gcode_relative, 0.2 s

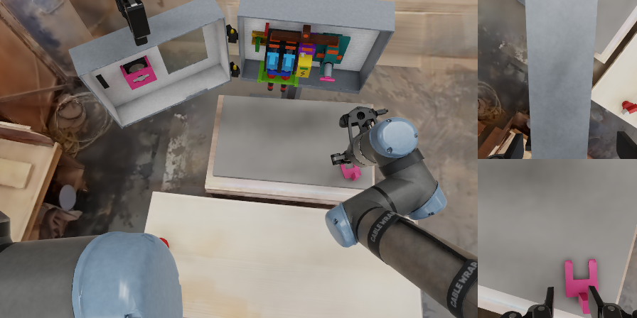R 585 -178 898, 23 -1 -97, 24 -97 7, 36. L 686 316 1276, -5 11 -99, -87 -50 -1, 87. Camera 247 80 1769, 35 5 -94, 5 -100 -3

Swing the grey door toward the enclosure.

T1 G91 G1 X-3.5 Y-5.9 Z-2.7 A-0.3 B2.2 C0.3 S35.5
T2 G91 G1 X-1.0 Y-0.2 Z0.2 A-0.1 B0.2 C0.0 S87.4
